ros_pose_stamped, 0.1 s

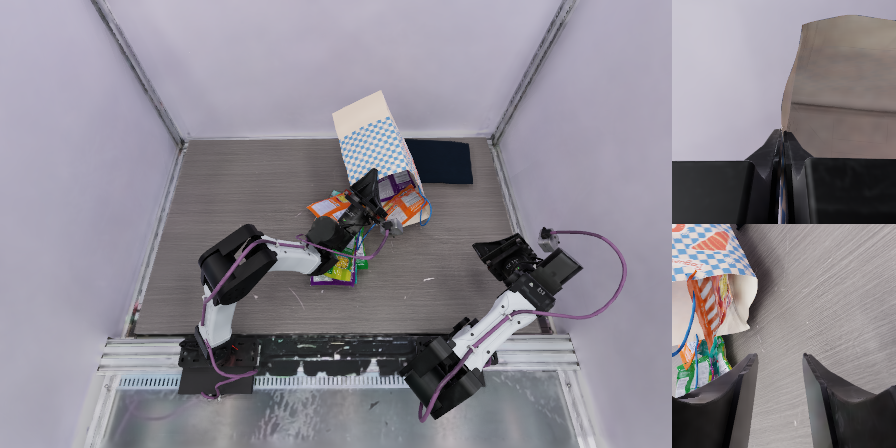R 213 -368 173, 88 8 -47, -31 -66 -68, 35. L 359 -96 296, 64 -65 41, 9 -47 -88, 3. Camera -165 -12 972, 50 1 -87, 0 -100 -2
right_pose: {position: {x: 0.2131, y: -0.3682, z: 0.1732}, orientation: {x: -0.791, y: 0.333, z: -0.454, w: 0.240}}
right_gripper: {position: 0.0348}
left_pose: {position: {x: 0.3585, y: -0.0960, z: 0.2958}, orientation: {x: -0.273, y: 0.467, z: -0.814, w: 0.210}}
left_gripper: {position: 0.0026}

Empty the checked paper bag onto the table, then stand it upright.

right_pose: {position: {x: 0.2131, y: -0.3683, z: 0.1733}, orientation: {x: -0.791, y: 0.333, z: -0.454, w: 0.240}}
right_gripper: {position: 0.0350}
left_pose: {position: {x: 0.3454, y: -0.0923, z: 0.3340}, orientation: {x: -0.229, y: 0.423, z: -0.848, w: 0.223}}
left_gripper: {position: 0.0000}
